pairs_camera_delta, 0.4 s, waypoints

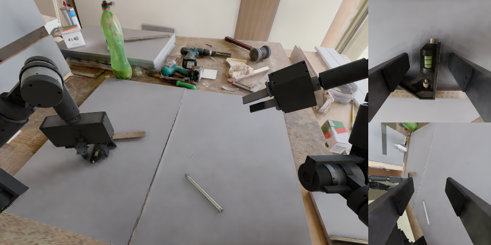R 207 -58 546, -78 25 57, 62 39 68, 49. L -291 101 578, 0 69 72, -99 9 -8, 59. Base. Head -5 45. Camera 526, -1 -68 -73

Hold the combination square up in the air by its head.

R: position x=+0 y=+0 z=+0 rotation rx=+0.1 ry=+0.2 rz=-0.3 grip=-1 | L: position x=+0 y=+2 z=+2 rotation rx=+0.7 ry=+0.5 rz=+0.2 grip=-44 | base forward=+0 left=+0 turn_left=+0.0 | head pan=+0.1 tilt=-0.1
